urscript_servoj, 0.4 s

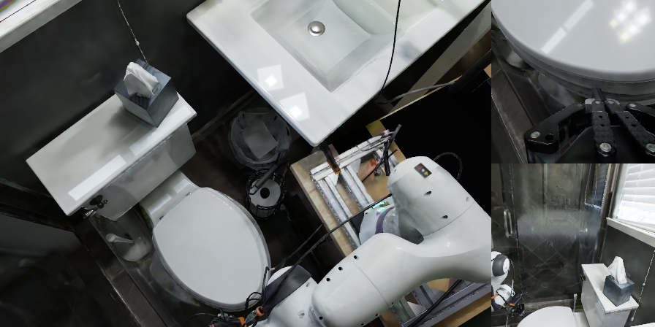R joints 8 95 2 -68 -66 134 11, 516 -15 -363, 0 -63 -78, -85 41 -33, 0. Camera 374 -91 1040, -13 -25 -96, -88 48 0
servoj([0.1403, 1.6559, 0.0428, -1.1897, -1.1562, 2.3363, 0.1841])
rq_move(255)

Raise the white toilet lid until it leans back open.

servoj([0.1422, 1.6779, 0.0238, -1.1625, -1.1749, 2.3707, 0.2277])
